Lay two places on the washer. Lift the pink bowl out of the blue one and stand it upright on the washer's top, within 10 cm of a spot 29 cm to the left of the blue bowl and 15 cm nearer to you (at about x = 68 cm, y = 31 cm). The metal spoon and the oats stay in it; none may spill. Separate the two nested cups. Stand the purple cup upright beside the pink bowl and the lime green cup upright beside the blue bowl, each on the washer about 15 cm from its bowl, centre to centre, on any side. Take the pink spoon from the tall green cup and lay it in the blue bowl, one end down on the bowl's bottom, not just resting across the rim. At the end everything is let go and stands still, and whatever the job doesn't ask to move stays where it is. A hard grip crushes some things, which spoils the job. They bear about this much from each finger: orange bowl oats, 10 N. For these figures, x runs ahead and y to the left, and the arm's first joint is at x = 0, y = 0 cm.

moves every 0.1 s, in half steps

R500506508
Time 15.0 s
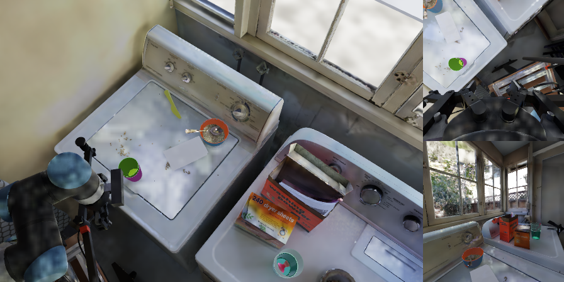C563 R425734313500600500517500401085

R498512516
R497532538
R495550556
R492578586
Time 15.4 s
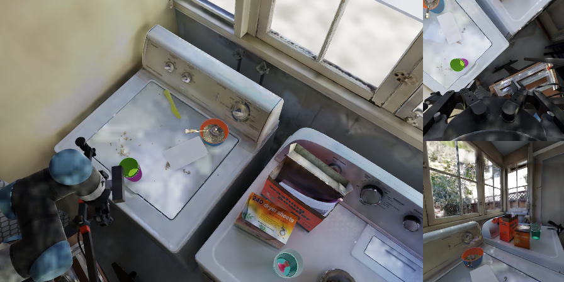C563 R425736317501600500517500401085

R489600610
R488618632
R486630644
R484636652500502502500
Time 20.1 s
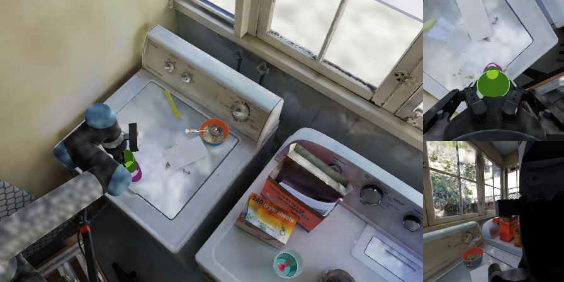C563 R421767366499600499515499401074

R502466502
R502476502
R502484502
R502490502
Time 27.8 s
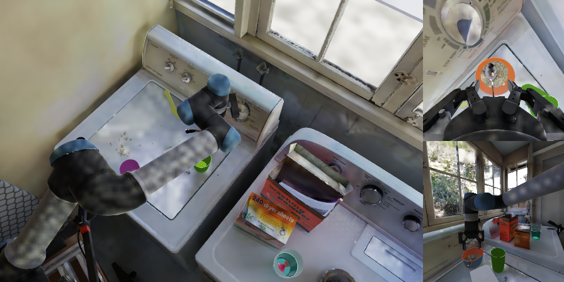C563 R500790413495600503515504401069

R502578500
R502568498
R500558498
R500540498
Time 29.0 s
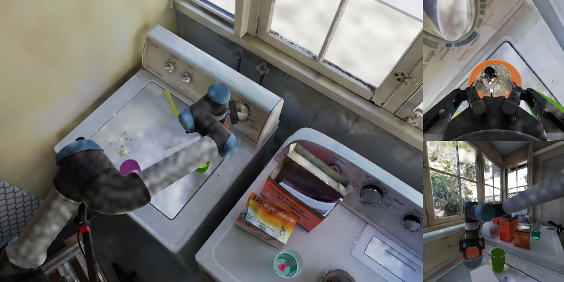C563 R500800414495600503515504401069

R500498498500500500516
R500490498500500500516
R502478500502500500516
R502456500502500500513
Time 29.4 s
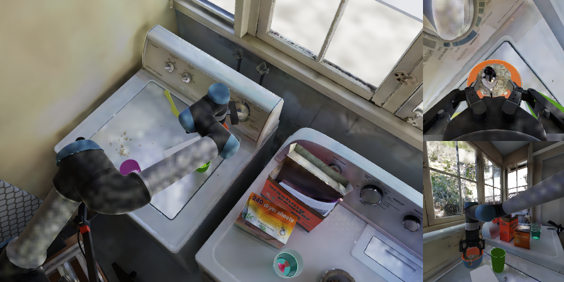C563 R500801413494600503515504401072

R502434500502500500513
R502408502502500498513
R502388502502500498513
R502394504502500498513
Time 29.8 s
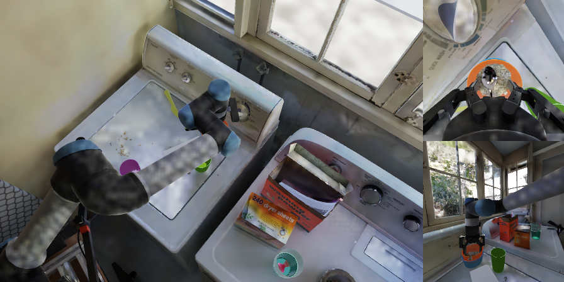C563 R500794413494600503515504401072

R502404504502500498513
R504428504502500498513
R502446504502500498513
R502460504502500498513
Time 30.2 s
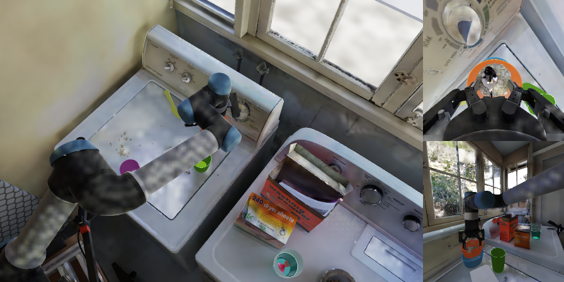C563 R500787413494600503515504401072

R502468504502500498513
R502472504502500498513
R502474504502500498513
R502478502502500498513
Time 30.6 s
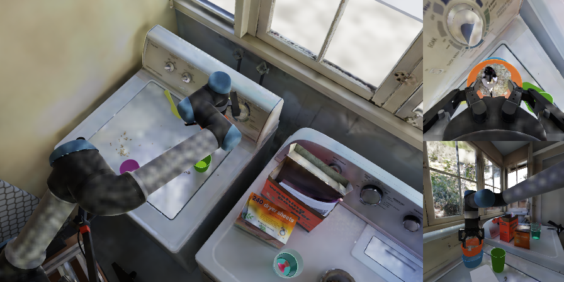C563 R500786413494600503515504401072

R502482502502500498513
R502490502500500498513
R500496500500500500513
R500502500500500500513
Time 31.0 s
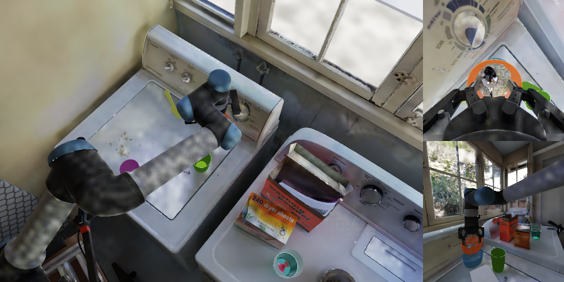C563 R501783413495600504515505401072

R500504500500500500513
R498506500500500500513
R500506500500500500513
R498506500500500500513
R498506500500500500513
R498504498498500500513
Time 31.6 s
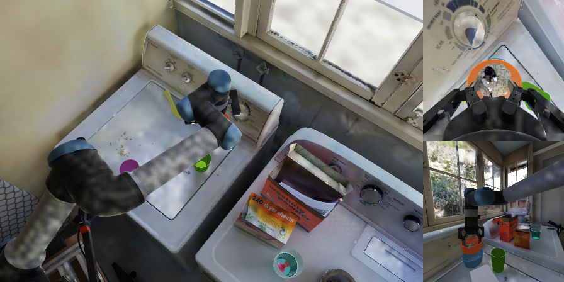C563 R501783413495600504515505401072

R498504500498500500513
R500502500500500500513
R500502500500500500513
R500502500500500500513
R500502500500500500513
R490500502500500500513
R478500505500500500513
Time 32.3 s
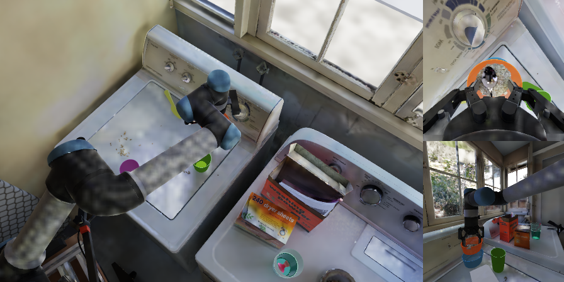C563 R500784413495600504515504401072

R446500511500500500513
R416498518500500500513
R375498527500500500513
R341496534500500500513
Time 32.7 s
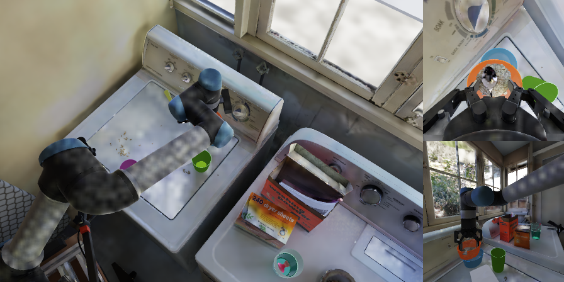C563 R491784415495600503515504401072

R315500539500500500513
R297502543500500500513
R289508546500500498513
R285514546498500496513
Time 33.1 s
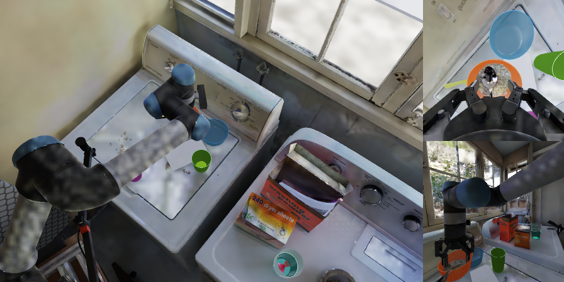C563 R468785421495600503515504401072

R283520546498500494513
R283524546496500492513
R289526544496500492513
R295526541496500492513
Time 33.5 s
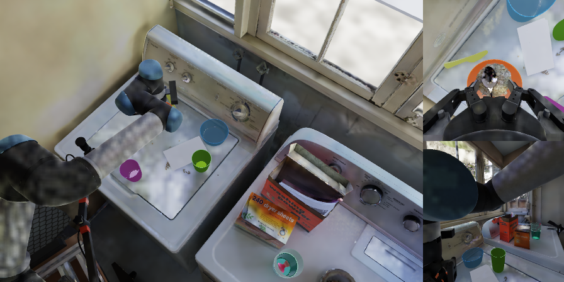C563 R442788426497600501515502401072

R325534535496500494513
R355540530498500494513
R401550521498500496513
R438558512500500498513
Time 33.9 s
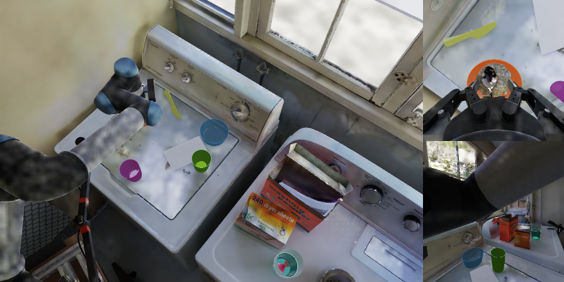C563 R424792430500600500515500401072

R466556507500500500513
R484554502500500500513
R492542500498500500513
R496532498498500500513
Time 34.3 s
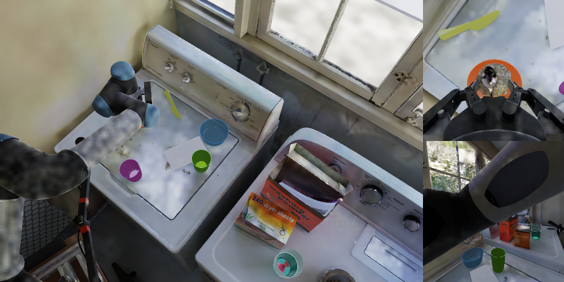C563 R421797431500600501515501401072

R498522498498500500513
R498516498498500500513
R500514498498500500513
R500512498498500500513
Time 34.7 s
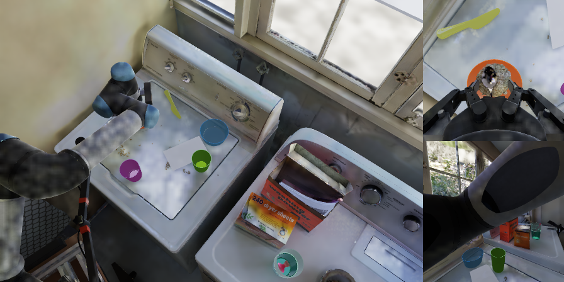C563 R421798431500600500515500401072

R500512498500500500494
R500510498500500500494
R500506500500500500494
hold
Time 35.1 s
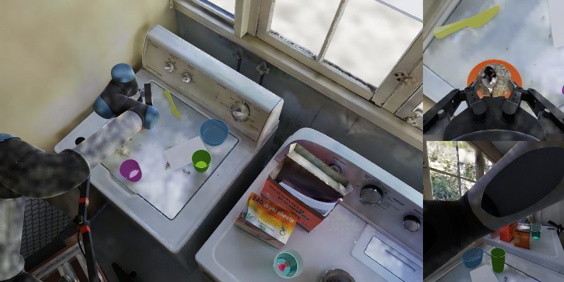C563 R421800431500600500515500401069

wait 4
R500500500
hold
hold
hold
R500490500
R500478500
R500446500
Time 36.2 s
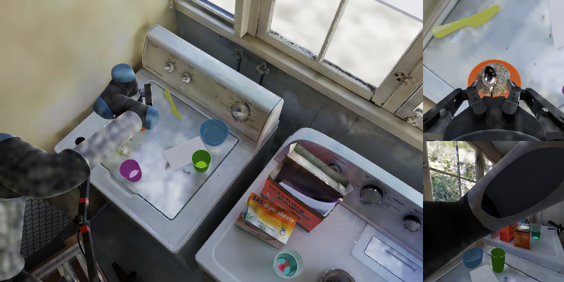C563 R421800430500600500515500401066

R500416500
R502396486500494500500
R501388472502490500500
R502408432502474500500
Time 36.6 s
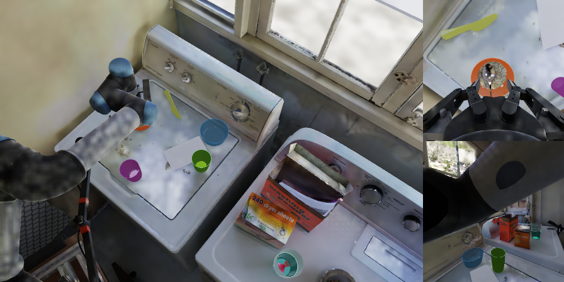C563 R420792430500600499516499401066

R501430398502458500500
R502454356502442500500
R501472324502428500500
R501484302502420500500
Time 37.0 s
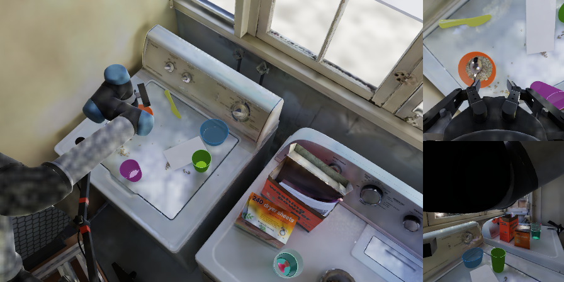C563 R421785414500600499538499408066

R500490290502416500500
R500494284502414500508
R500494284502414500508
R501496304502422500512
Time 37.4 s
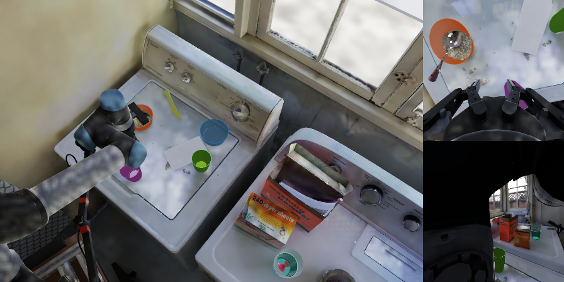C563 R421785388500600499568500427068

R499496324502430500512
R500496364502446500515
R499494396502458500511
R500494434502474498509
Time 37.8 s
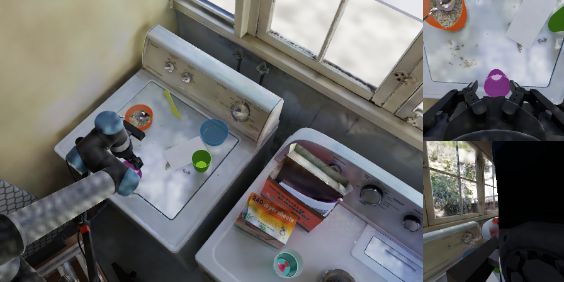C563 R421785372499600499583500444078

R501494460502484498507
R501494480502492498500
R502494490
R502494494
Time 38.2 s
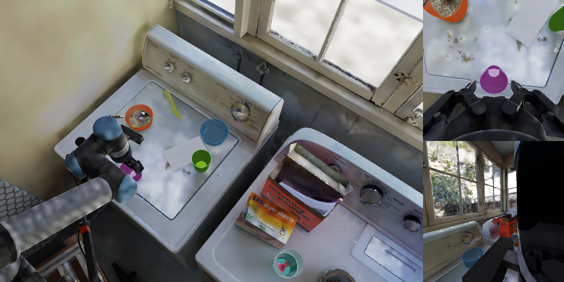C563 R421785367500600500587500450085

R500492496
R500492498
R500494500
hold
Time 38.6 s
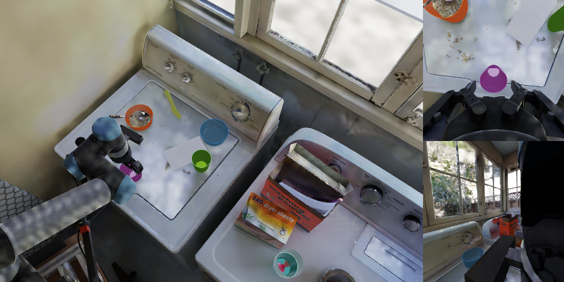C563 R421784367500600500587500450085

hold
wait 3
R500512502
R502520502
R502534502
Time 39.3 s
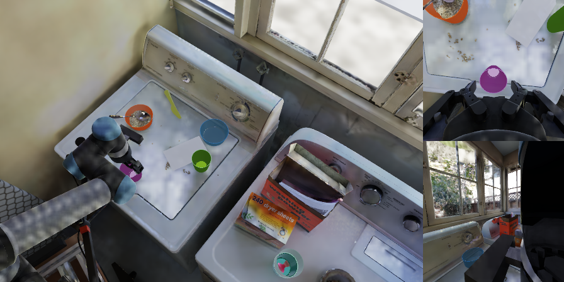C563 R421784367500600501587500450085

R500546502
R500548500
R498544500
R498534498
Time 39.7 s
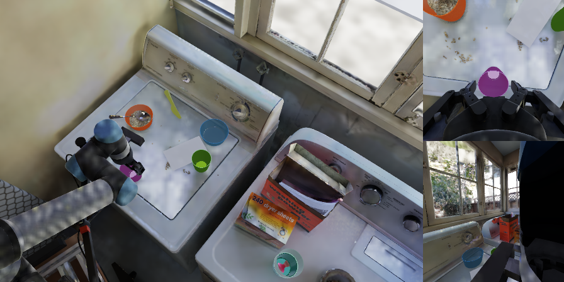C563 R421789367501600501587500450085

R498526498
R498518498
R498514498
R498512498
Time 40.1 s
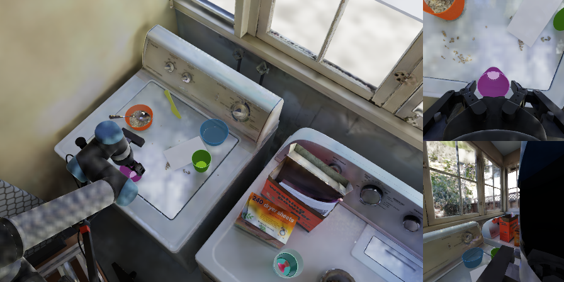C563 R421790367501600501587500450085

R498510498
R498510498
R498506498
R498504500498500502460
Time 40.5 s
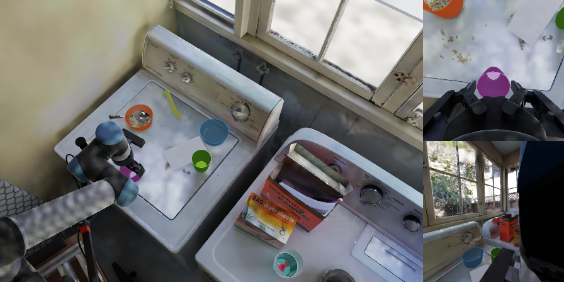C563 R421792367500600500587500450085

R500500500500500500460
R500490500500500500460
R500480502
R500462502500500500460
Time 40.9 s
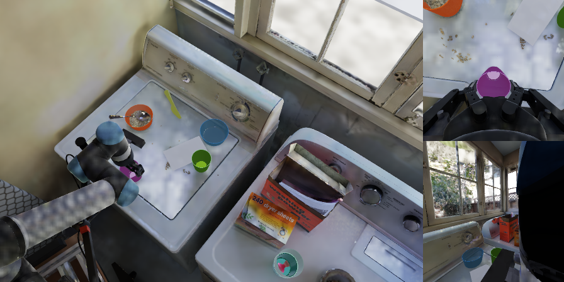C563 R421792367500600500587500450074

R500444502500500500460
R502440502502500500460
R502440504502500498460
R502454504
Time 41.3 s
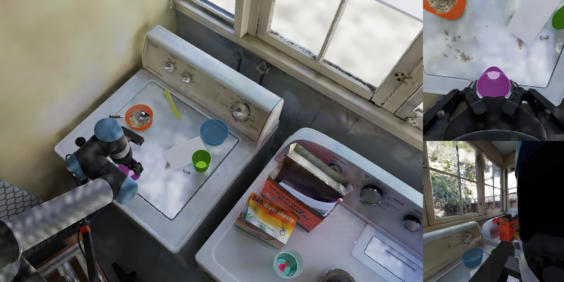C563 R421787367499600499587500450074

R502466504
R502474504
R502480504
R502484504
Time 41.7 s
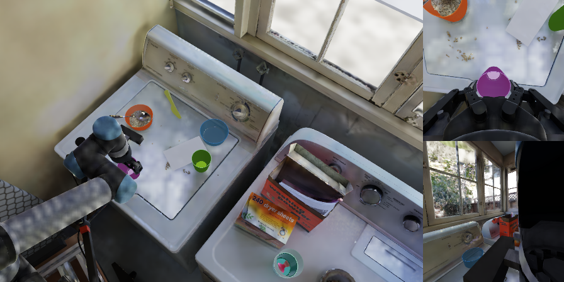C563 R421785367500600499587500450074

R502486504
R502490502
R502494502
hold
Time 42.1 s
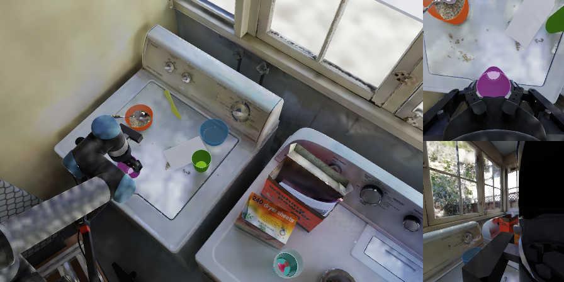C563 R421783367500600500587500450074

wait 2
R500504498
R500504498
R500504498
R500504498
R500504498
R500504498
R504502510
R509500522
R523496553
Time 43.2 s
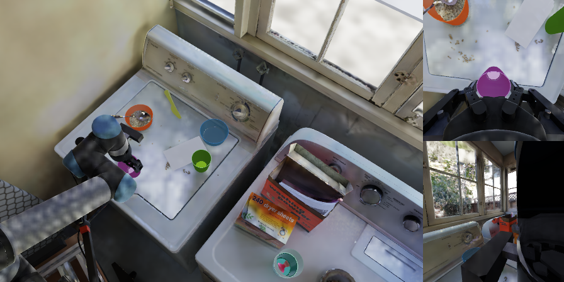C563 R422783368501600500587500450074

R538494583
R553492621
R566494650
R564502648
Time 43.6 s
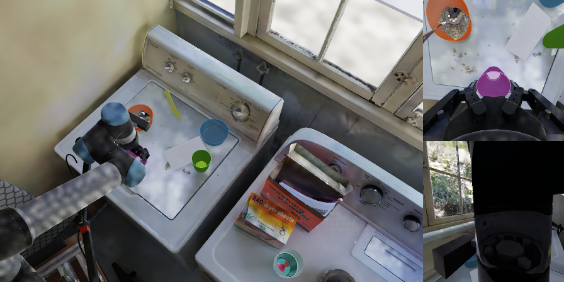C563 R428782380501600500587500450074

R560512638
R543530601
R528546567
R515548538
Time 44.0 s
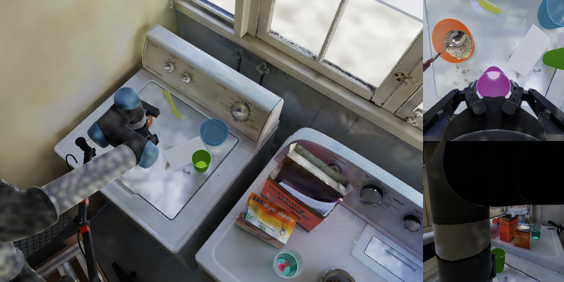C563 R434785394500600500587500450074

R507546520
R502534512
R500522508
R498514504
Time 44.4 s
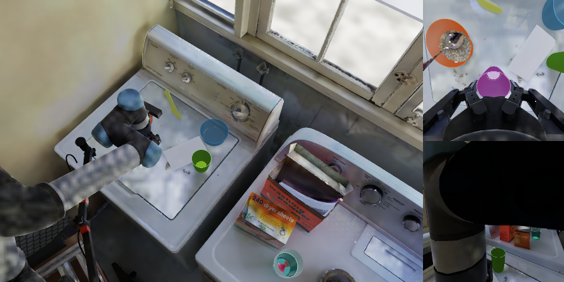C563 R434788395501600500587500450074

R498510502
R496506502
R496506502
R498504500500500502514
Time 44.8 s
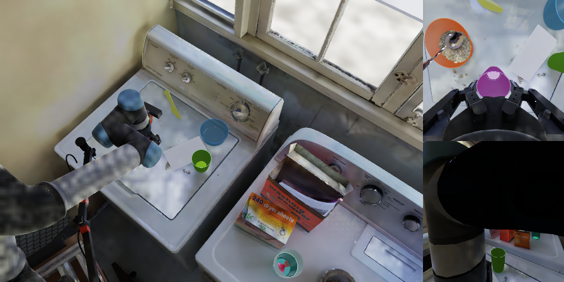C563 R434789396500600500587500450074

R498504500500500502511
R500502500500500500511
R500500500500500500511
R502500500500500500511
